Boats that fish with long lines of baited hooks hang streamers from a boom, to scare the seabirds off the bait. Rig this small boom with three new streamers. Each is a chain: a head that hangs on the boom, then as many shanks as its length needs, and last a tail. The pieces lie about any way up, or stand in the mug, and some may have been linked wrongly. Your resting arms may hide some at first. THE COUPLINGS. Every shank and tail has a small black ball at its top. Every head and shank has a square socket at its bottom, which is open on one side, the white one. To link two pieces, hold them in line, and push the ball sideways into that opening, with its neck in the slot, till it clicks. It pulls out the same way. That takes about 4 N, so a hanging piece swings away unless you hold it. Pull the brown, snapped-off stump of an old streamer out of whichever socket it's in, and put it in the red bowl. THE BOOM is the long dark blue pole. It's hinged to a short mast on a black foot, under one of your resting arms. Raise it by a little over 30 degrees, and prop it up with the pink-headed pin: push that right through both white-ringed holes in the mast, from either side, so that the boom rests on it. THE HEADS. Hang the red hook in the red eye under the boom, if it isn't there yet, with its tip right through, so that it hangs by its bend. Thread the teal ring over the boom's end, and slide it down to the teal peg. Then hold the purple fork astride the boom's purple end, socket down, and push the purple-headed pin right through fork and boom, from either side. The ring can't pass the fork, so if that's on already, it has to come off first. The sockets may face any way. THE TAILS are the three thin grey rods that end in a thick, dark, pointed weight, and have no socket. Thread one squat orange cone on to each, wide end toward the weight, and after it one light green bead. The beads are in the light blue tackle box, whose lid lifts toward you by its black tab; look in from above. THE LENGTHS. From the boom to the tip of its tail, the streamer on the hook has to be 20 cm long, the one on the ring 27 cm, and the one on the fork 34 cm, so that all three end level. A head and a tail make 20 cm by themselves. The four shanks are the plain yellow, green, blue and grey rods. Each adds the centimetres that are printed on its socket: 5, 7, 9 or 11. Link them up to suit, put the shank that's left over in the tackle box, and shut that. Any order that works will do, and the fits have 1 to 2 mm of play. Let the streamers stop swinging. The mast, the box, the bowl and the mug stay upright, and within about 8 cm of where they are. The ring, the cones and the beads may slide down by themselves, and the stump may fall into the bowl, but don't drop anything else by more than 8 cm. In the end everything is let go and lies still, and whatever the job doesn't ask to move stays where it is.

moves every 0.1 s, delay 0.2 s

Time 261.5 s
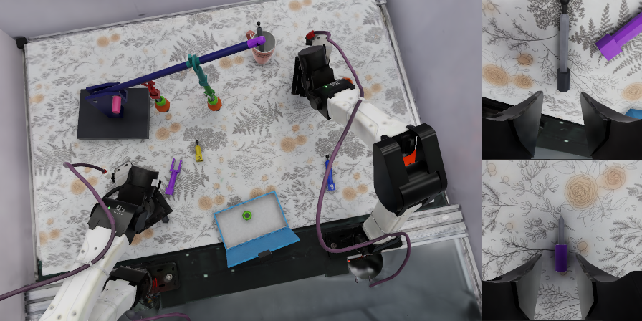C580 R546716350503576565600500495037 L442709254489598515582501557044

hold
hold
hold
hold
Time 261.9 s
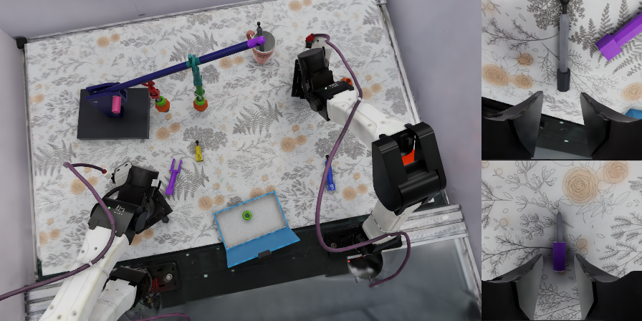C580 R547717350503576565600500495037 L442709254489598515582501557044

hold
R500500500500500500462
R500500500500500500462
R501500500500500500476
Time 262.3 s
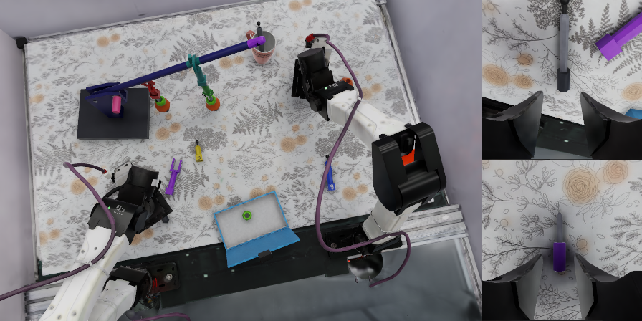C580 R547717350503576565600500495024 L442709254489598515582501557044

R501500500500500500488
R501500500500500500488
R500500500500500500488
hold
